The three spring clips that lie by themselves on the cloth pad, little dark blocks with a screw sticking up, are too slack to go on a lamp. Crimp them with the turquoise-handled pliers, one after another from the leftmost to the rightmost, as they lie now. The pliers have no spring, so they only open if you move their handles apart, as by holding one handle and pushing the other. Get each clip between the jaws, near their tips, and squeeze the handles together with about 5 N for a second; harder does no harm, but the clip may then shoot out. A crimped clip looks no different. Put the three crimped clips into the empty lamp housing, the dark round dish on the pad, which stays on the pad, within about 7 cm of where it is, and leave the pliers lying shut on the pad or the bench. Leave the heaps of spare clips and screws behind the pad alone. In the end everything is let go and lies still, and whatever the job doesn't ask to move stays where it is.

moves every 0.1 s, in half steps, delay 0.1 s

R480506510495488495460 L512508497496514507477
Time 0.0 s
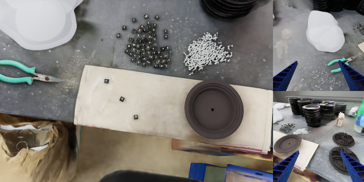C578 R615679260477528593597499525104e595629147 L414678313542556571585502448103e382644200

R461512517491474490460 L525518491493526514477
R431518529486456485460 L540528487489544522487
R415526537480444480460 L551538482485558529500
R403528540477438477466 L554540484483562531500
R401528541477438475482 L553542482482562532500
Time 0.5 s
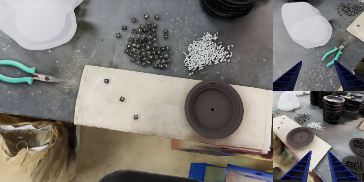C578 R599684267451544575582492557035e607623159 L423685309552571547559510420081e380638212

R399528541477436477495 L540532485484552527500
R399528539477436477500 L528524490489540522500
R409526541479438477500 L527524491492532517500e514462554
R411524540482440478500 L530524488493526514500e517462549
R434516532485456483500 L545532482492534523500
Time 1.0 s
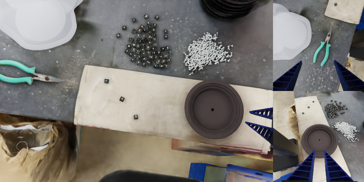C578 R574692276432568528535496594024e622615193 L433692306549586518519509402081e382624232

R470504518494480493500 L533524485494524518500
R496500507 L510510491497508505500
L498504499
hold
hold
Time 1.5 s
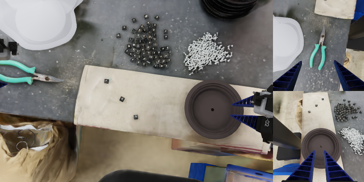C578 R567693280433573515521499598024e624616208 L438696304542590509506507400081e386616239

hold
R479506506 L506518500498508509500
R456512514499498498500 L515536500494516518500
R421522523498494494500 L522556498490524525500
R399526531500492492500 L523570500489528530500
R386526532500490492500 L516560498494522522500
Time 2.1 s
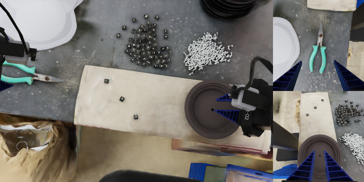C578 R556697284435575514520499598024e622616218 L441704304529596501492503400081e393611250

R386528532500492492500 L510544497495512514500
R386526532500492494500 L503536497496504507500
R386524530498494494500 L500530500e497522513
R387524534498496494500 L496530499e489528507
R387522534501494496500 L499528498
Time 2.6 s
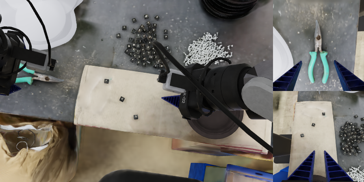C578 R526704292439579509515500599024e609616244 L443714305520598496483500401081e401610260

R391520533501496496500 L500516500500500500481
R395520532501496496500 L499506498500500500481
R420514527 L499502498500500500460
R444510523501498498500 L499502498500498500467
R473504514 L499502498500498500480e493510498
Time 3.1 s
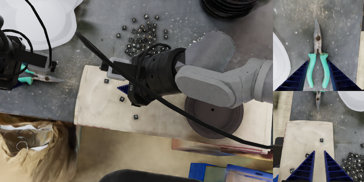C578 R501710299442581507511500599024e588616263 L443717305520598497483500401047e400612261

R493498504 L499500498500500500488e493510498
R501498504 L499486498498500501488
L499472498498500501488
L502464506
L502466506
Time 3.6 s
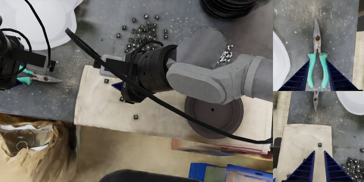C578 R499710300442581507511499599024e585616264 L443714304520598495484498401043e399613260

L502480506
L503490505
L501496504e493508496
L501496504e493510496
hold
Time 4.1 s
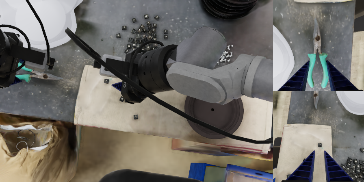C578 R499710300442581507511499599024e585616264 L443711304520598496483499401043e398612259

hold
hold
hold
hold
hold
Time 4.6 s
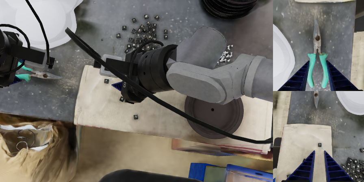C578 R499710300442581507511499599024e585616264 L443711304520598496484499401043e398613258

hold
R494512500
R488524501
R485532500
R488532501498498499500
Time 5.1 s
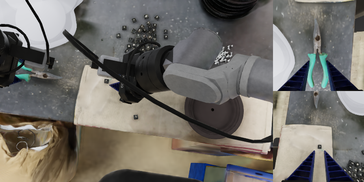C578 R497712300442581507510499599024e584617265 L443711304520598496484499401043e398613258

R494520500498498499493
R498508501498500501493
R498502501500500500484
R499502498500500500487 Le493510496
R499500498500500500495e506510500 Le493510496
